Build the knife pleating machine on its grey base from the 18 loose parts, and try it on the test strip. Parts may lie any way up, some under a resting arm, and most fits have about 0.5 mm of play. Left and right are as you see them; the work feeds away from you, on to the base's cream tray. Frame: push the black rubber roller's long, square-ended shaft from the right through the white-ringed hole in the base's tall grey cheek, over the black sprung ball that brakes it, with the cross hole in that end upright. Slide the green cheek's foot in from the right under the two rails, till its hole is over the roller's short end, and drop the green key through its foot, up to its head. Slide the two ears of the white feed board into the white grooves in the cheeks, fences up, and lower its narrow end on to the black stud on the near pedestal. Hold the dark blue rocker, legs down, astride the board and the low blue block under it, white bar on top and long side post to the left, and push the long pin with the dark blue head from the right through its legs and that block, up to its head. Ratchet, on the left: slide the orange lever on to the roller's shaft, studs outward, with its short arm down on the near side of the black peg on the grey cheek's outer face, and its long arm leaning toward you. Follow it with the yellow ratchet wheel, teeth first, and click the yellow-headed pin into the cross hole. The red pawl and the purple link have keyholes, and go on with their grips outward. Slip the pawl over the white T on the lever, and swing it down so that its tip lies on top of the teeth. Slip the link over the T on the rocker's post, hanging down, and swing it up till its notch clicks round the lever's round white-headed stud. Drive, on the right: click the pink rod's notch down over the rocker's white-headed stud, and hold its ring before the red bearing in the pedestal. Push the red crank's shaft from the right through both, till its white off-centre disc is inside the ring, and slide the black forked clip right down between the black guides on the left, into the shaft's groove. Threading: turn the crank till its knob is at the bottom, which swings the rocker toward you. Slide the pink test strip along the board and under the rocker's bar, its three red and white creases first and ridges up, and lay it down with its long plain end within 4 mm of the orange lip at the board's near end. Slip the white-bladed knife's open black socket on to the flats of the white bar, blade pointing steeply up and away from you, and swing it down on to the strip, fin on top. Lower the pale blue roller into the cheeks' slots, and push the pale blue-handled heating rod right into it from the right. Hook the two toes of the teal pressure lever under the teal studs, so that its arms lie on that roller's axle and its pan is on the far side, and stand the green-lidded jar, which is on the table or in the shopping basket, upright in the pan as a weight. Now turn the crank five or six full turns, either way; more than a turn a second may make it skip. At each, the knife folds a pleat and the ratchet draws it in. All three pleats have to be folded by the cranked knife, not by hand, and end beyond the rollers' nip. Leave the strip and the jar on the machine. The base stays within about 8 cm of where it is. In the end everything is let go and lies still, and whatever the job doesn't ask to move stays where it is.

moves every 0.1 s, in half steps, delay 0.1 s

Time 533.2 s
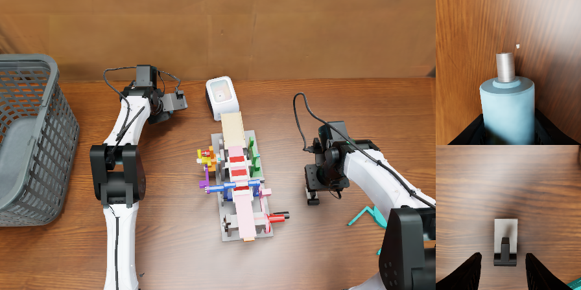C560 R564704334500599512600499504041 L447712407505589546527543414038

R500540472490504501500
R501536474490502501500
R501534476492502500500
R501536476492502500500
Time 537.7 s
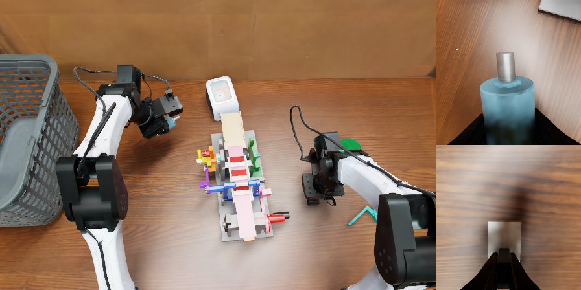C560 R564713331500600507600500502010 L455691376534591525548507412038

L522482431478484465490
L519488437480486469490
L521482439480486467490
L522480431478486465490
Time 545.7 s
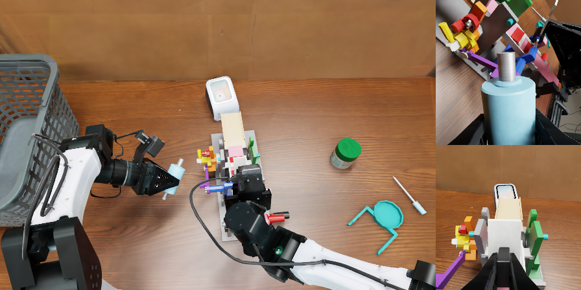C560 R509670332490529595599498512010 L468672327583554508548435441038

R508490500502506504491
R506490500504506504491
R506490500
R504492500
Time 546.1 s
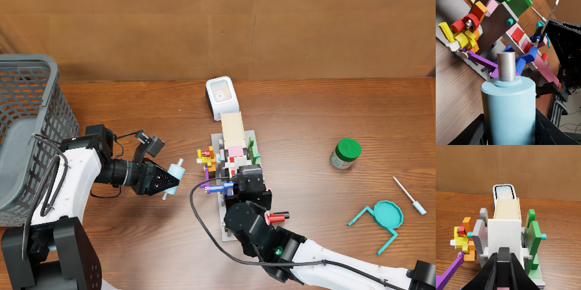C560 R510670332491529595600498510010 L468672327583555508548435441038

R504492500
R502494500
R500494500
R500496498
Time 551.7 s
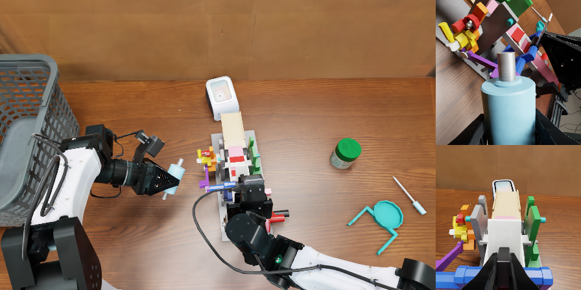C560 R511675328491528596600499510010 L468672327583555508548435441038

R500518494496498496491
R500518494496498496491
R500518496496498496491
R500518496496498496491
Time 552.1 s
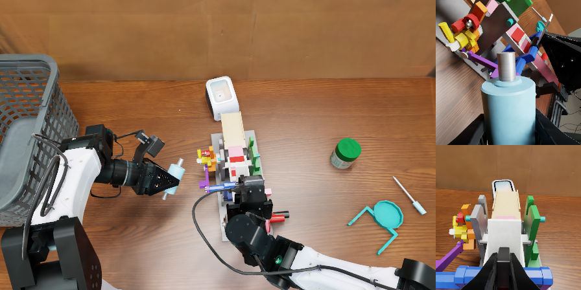C560 R511675328491528596600500510010 L468672327583555508548435441038

R500518496496498496491
R502514498494498496491
R502512500492498496491
R502508502490498499491
R500506504490498499491
R498504504490498501491
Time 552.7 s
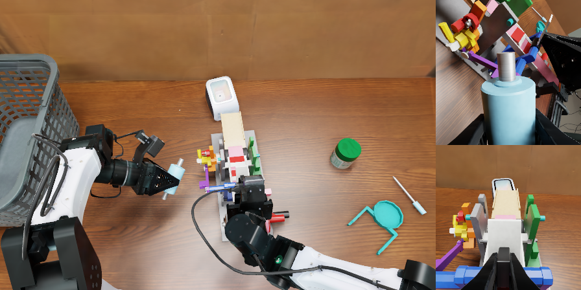C560 R511675328491530595600500510010 L468672327583555508548435441038

R496500504492498500491
R496498506492498502491
R496496508492498502491
R496496508490498503491
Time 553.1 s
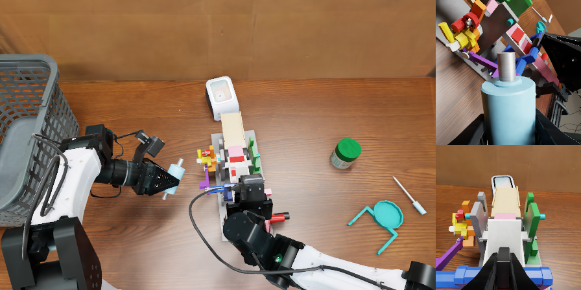C560 R511675328492532594600499509010 L468672327583555508548435441038

R496496508490498503491
R496496508490498503491
R496496508490498503491
R496496508490498503491
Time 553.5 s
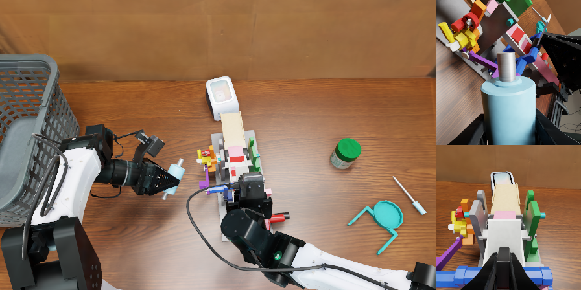C560 R511675328492536593600499509010 L468672327583555508548435441038

R496496508490498503491
R496496508490496503491
R496496508490496503491
R496498508488496503491
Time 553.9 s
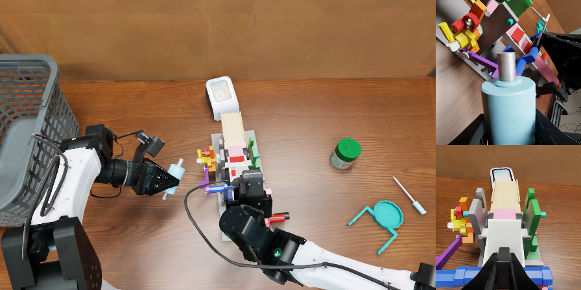C560 R511675328492539592600499509010 L468672327583555508548435441038

R496498508488498503491
R496498508488498503491
R496498506488498503491
R496498506488498503491
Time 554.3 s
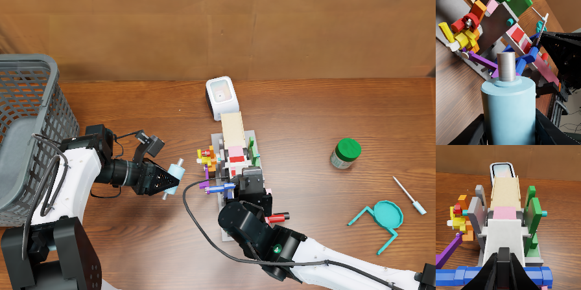C560 R511675329492544590600499509010 L468672327583555508548435441038

R496498508488498503491
R496498508488498503491
R496498508488498503491
R496498508488498503491
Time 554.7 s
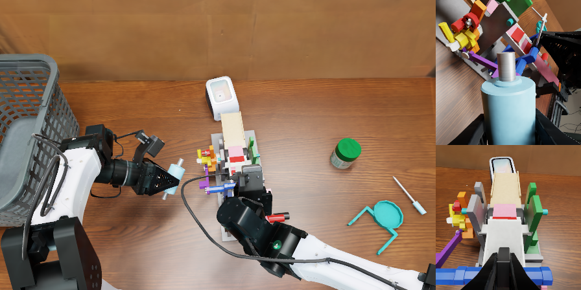C560 R511676329493548587600499509010 L468672327583555508548435441038

R496498508488498503491
R496498508488498503491
R496498508488498503491
R495498510486498503491
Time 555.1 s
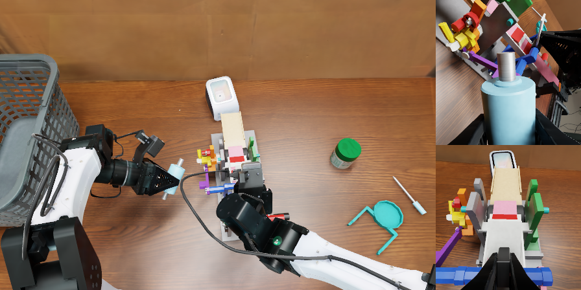C560 R511676329492552585600499510010 L468672327583555508548435441038

R495498510486498503491
R495498510488498503491
R496500508488500503491
R496500508486500501491
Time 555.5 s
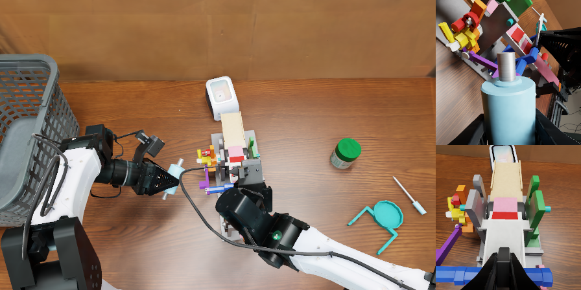C560 R511676329492557582600499510010 L468672327583555508548435441038

R496500508486500501491
R495500510486498503491
R497500510486498503491
R496500508486498503491
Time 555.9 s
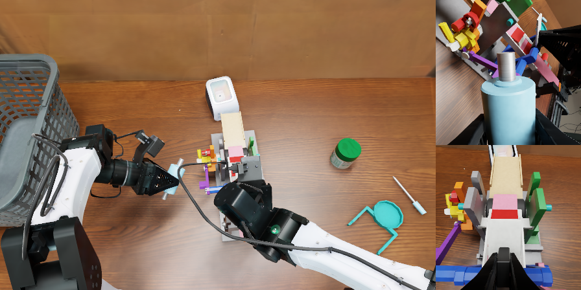C560 R510676329493562578600499510010 L468672327583555508548435441038

R496500508486500501491
R496500508484500501491
R497500510484500503491
R496500508486500503491
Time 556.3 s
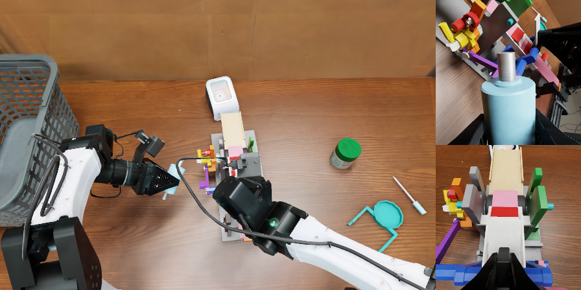C560 R510676330494567574600499510010 L468672327583555508548435441038

R496500508486500503491
R496500508488500503491
R496500508492498502491
R496500506494498502491
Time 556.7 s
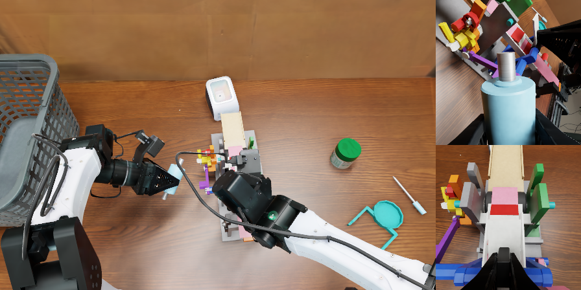C560 R510676330494570571600499509010 L468672327583555508548435441038

R496500506
R498500506
R498498506
R498498506
R498500506
R498500506492500502491
R498500508488500501491
R496500508486500501491
R496500508486498503491
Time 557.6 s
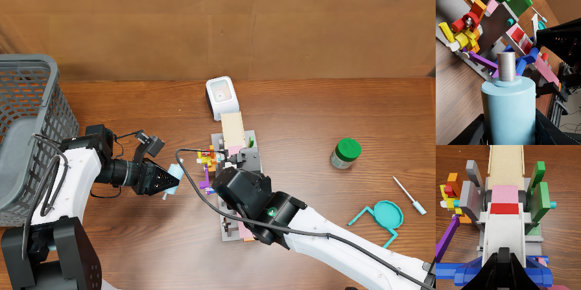C560 R510677330494573568600499510010 L468672327583555508548435441038

R496500506486498503491
R496502506486500501491
R496502506486500501491
R496500506486500501491
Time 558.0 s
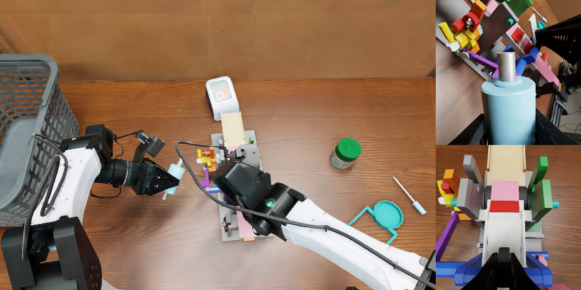C560 R510677330495578563600499510010 L468672327583555508548435441038

R496502506486500503491
R496500506486500503491
R496500506486500503491
R496500506486500501491
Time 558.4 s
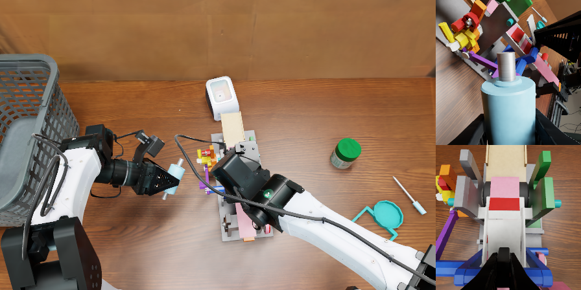C560 R510677331495582557600499510010 L468672327583555508548435441038

R496502506486500501491
R496502506486500501491
R496502506486500503491
R496502506486500503491
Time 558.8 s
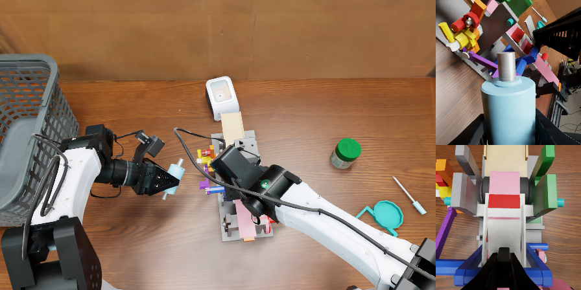C560 R510678331496586551600499510010 L468672327583555508548435441038

R496502506484498501491
R496502506484498501491
R496502508486498501491
R496502506486498501491
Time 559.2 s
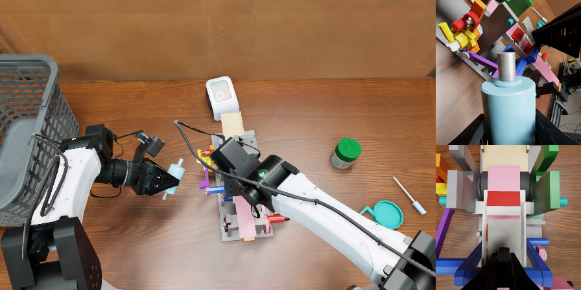C560 R510678331497590544600499509010 L468672327583555508548435441038

R496502506486498501491
R496500506486498501491
R496500508486498501491
R496500508486498501491
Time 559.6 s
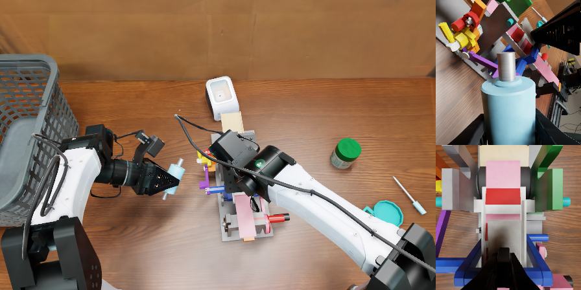C560 R510678331498593537600499508010 L468672327583555508548435441038

R496500508486498503491
R494500508486496503491
R494500508486496501491
R494500508488496501491
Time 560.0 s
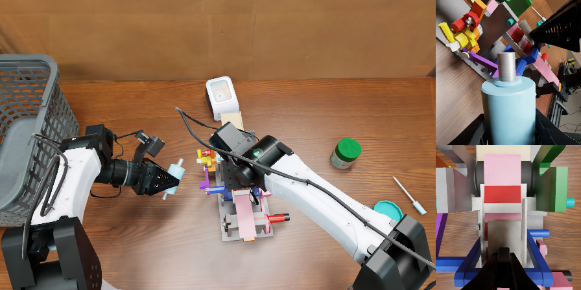C560 R510679331498596529600500508010 L468672327583555508548435441038

R494500508488496503491
R496500508488496501491
R496500508488496501491
R494500508488498501491
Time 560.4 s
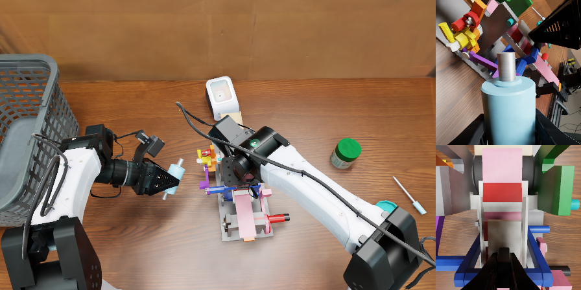C560 R510679331499598522600499509010 L468672327583555508548435441038

R494500508488498503491
R494500508488498503491
R496500508488496503491
R494500508488496503491
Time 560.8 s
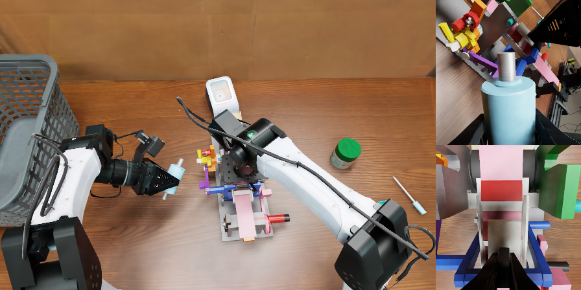C560 R510680331500599515600499508010 L468672327583555508548435441038

R494500508488496503491
R496500508488496501491
R496500508488496501491
R497500510490496503491
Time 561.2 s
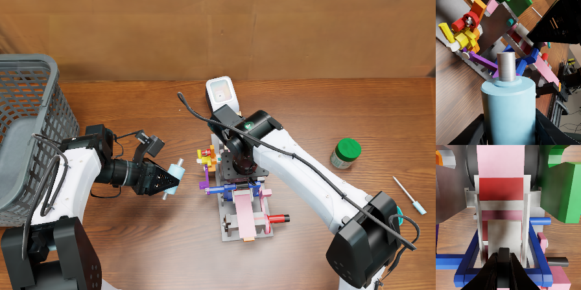C560 R510680331501600507600499508010 L468672327583555508548435441038

R495500510490496503491
R496500508490496503491
R496500508490496503491
R496500508490498503491
